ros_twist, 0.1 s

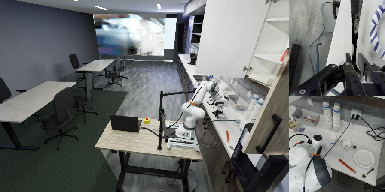R 445 430 58, -6 24 -97, 97 23 0, 17. Camera -340 -1300 1191, -13 88 -46, 99 15 0

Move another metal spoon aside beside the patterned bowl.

twist: {linear: {x: -0.002, y: -0.007, z: -0.076}, angular: {x: 0.00, y: 0.00, z: 0.00}}
gripper: {position: 0.000}
